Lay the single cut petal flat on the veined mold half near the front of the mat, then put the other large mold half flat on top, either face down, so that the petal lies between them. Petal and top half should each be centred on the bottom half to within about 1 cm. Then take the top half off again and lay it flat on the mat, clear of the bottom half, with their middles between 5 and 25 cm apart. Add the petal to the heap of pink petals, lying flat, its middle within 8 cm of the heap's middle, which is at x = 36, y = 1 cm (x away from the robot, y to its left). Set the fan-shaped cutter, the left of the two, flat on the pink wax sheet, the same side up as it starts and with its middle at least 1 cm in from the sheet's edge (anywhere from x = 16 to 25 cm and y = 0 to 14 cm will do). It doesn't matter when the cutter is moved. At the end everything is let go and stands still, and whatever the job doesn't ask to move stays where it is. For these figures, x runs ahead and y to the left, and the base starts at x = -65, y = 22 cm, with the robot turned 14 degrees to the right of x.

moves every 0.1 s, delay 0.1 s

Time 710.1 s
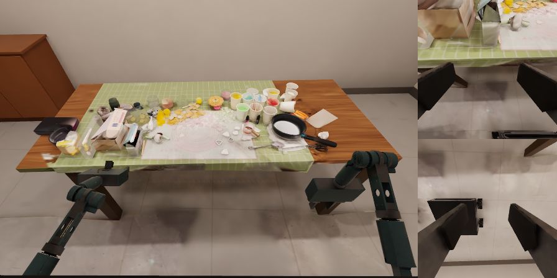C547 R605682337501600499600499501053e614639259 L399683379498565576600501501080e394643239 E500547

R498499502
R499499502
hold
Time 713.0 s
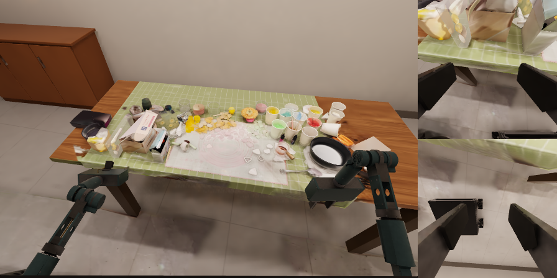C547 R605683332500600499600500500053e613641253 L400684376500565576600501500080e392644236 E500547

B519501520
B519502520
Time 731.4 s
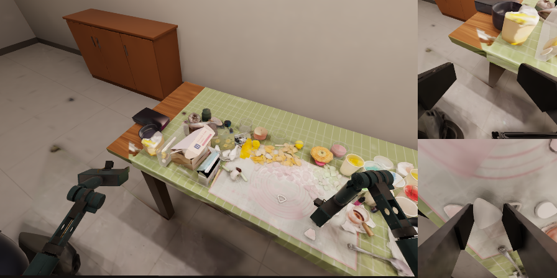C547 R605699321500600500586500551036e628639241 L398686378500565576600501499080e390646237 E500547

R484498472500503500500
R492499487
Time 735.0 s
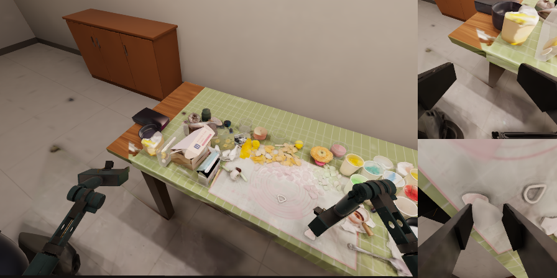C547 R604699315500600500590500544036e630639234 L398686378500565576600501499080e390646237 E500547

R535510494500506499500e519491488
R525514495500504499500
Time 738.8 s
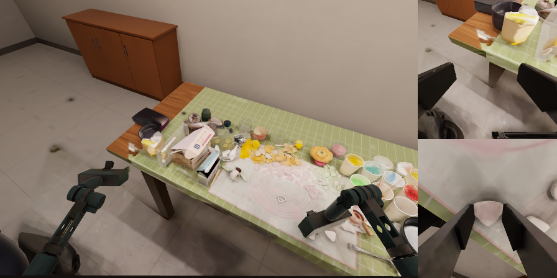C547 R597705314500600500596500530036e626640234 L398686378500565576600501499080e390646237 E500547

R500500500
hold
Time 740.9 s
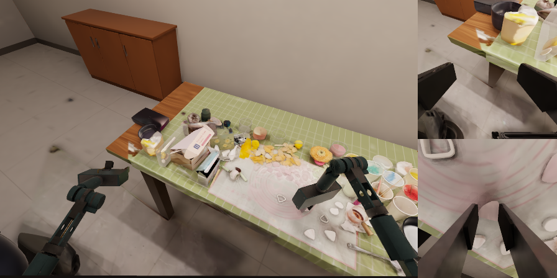C547 R597701340500600498596500529025e620638259 L398686378500565576600501499080e390646237 E500547

R495498568
R496499566
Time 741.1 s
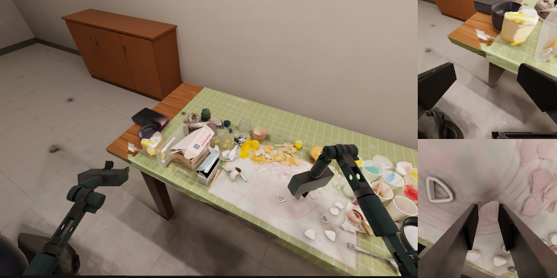C547 R597701354500600498596500529025e615634272 L398686378500565576600501499080e390646237 E500547

R496501563
R496508541
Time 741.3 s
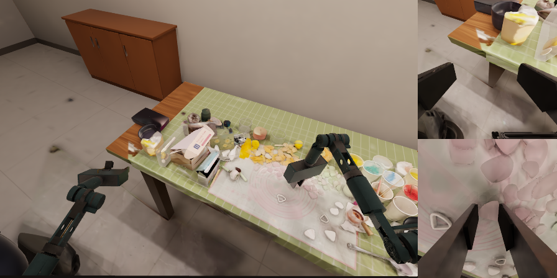C547 R596702367500600499596500529025e610628283 L398686378500565576600501499080e390646237 E500547

R496513522
R498512508
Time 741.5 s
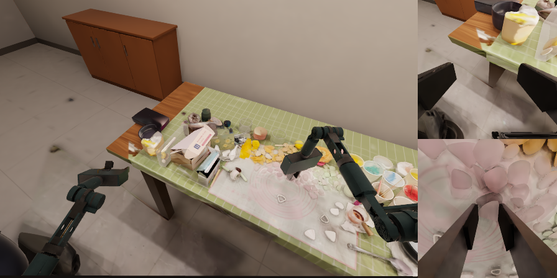C547 R596704375500600499596500529025e607623291 L398686377500565576600501499080e390646237 E500547

R499507500
R500503500
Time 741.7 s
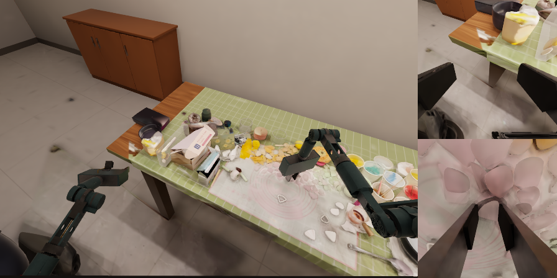C547 R595706376500600499596500529025e606622292 L398686378500565576600501499080e390646237 E500547

hold
hold
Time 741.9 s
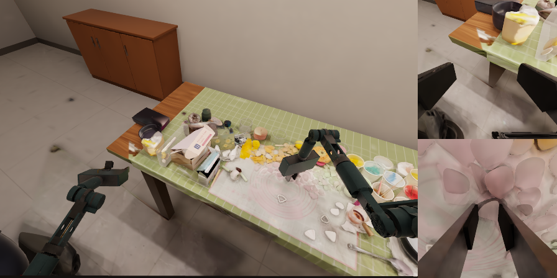C547 R595707376500600499596500529025e605622292 L398686378500565576600501499080e390646237 E500547

hold
R500500500500500500511
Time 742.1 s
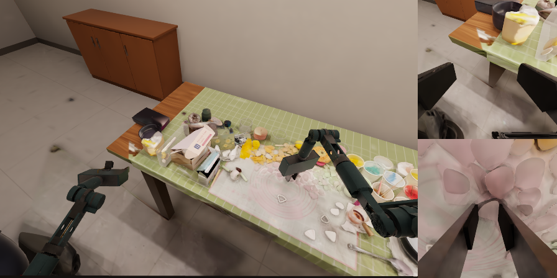C547 R595707376500600499596500529025e605622292 L398686378500565576600501499080e390646237 E500547

R500500500500500500511
hold
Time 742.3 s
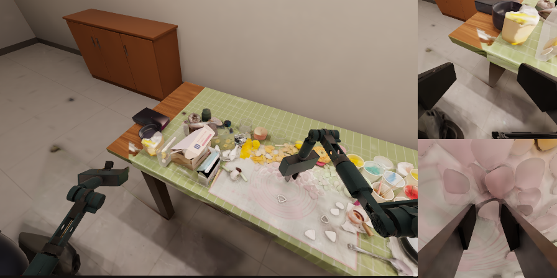C547 R595707376500600499596500529034e605622292 L398686378500565576600501499080e390646237 E500547

hold
hold
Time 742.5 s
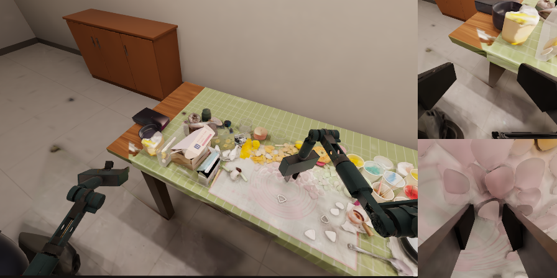C547 R595707376500600499596500529036e605622292 L398686378500565576600501499080e390646237 E500547

hold
R501494500
R500488500
R500477496
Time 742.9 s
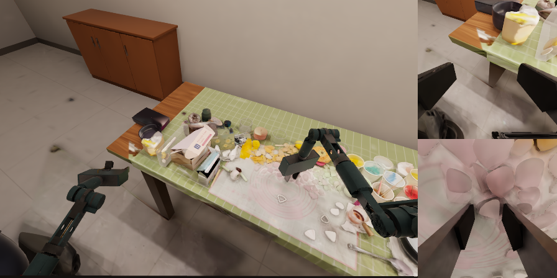C547 R595706376500600498596500529036e605622292 L398686378500565576600501499080e390646237 E500547

R500468492
R502466489
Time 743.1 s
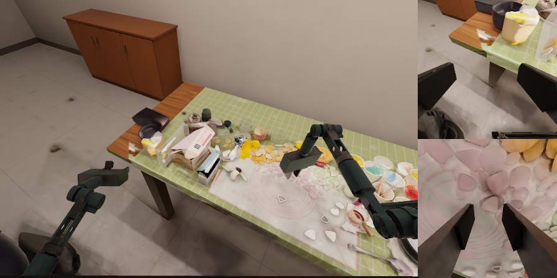C547 R595698375500600499596500529036e607622291 L398686378500565576600501499080e390646237 E500547

R501466485
R501475487
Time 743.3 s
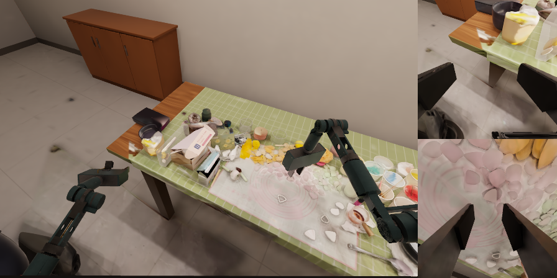C547 R595691373500600499596500529036e609624289 L398686378500565576600501499080e390646237 E500547

R501483490
R501492494
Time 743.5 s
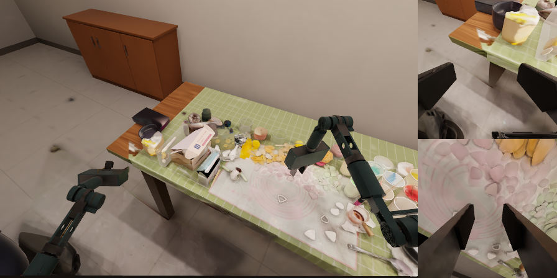C547 R595686370500600499596500529036e611625288 L398686378500565576600501499080e390646237 E500547

R500498499
hold
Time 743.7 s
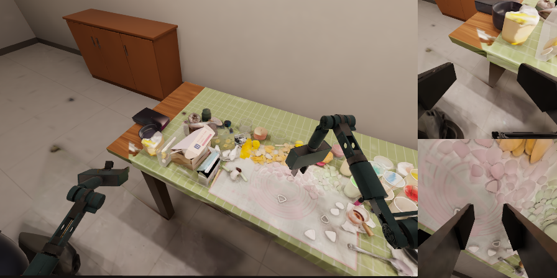C547 R595684369500600499596500529036e611625287 L398686378500565576600501499080e390646237 E500547

hold
hold
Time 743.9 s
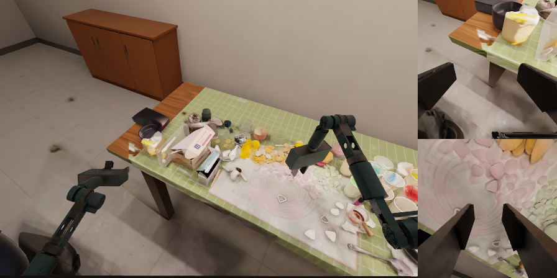C547 R595685369500600499596500529036e611625287 L398686378500565576600501499080e390646237 E500547

hold
hold
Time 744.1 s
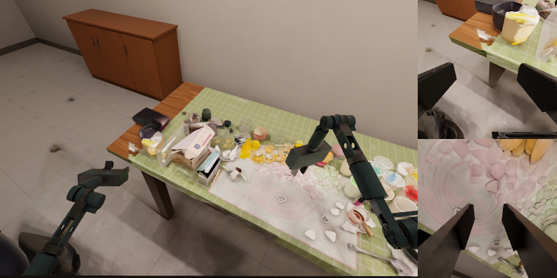C547 R595685369500600499596500529036e611625287 L398686378500565576600501499080e390646237 E500547

hold
hold
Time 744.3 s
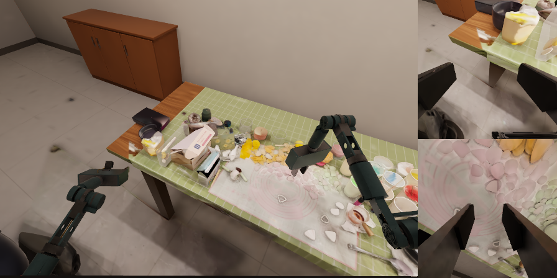C547 R595685369500600499596500529036e611625287 L398686378500565576600501499080e390646237 E500547

hold
hold
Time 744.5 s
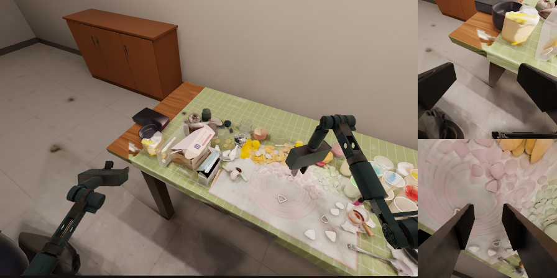C547 R595685369500600499596500529036e611625287 L398686378500565576600501499080e390646237 E500547

hold
hold
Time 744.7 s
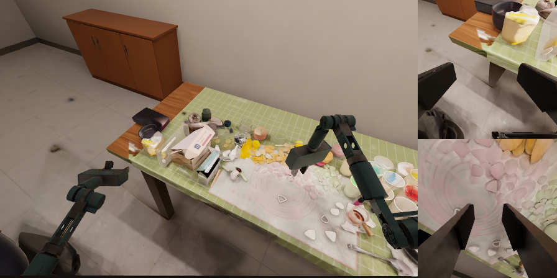C547 R595685369500600499596500529036e611625287 L398686378500565576600501499080e390646237 E500547

hold
hold
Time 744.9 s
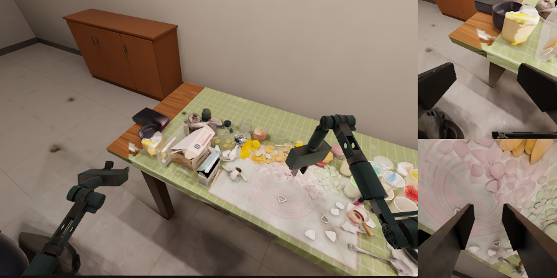C547 R595685369500600499596500529036e611625287 L398686378500565576600501499080e390646237 E500547

done
